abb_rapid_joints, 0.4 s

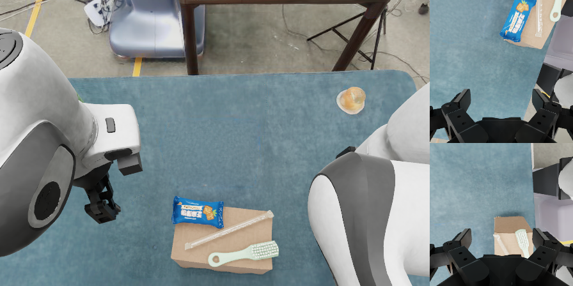R joints -20 -39 24 -144 16 103 45, 343 -192 340, -6 2 -100, -99 11 6, 85. L joints -8 -32 2 -140 0 106 22, 370 208 362, -3 0 -100, -96 -28 3, 85. Camera 230 30 864, 40 -1 -91, 0 -100 1
T_ROB_R: MoveAbsJ [-20.2,-39.0,23.8,-144.2,16.4,103.4,45.0], vmax, fine, tool0;
T_ROB_R: g_MoveTo 84.6;
T_ROB_L: MoveAbsJ [-8.1,-32.3,1.6,-139.6,0.3,105.6,21.9], vmax, fine, tool0;
T_ROB_L: g_MoveTo 84.6;

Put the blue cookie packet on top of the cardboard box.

T_ROB_R: g_MoveTo 84.7;
T_ROB_L: MoveAbsJ [-8.0,-34.0,1.7,-140.4,0.3,105.4,21.9], vmax, fine, tool0;
T_ROB_L: g_MoveTo 84.8;
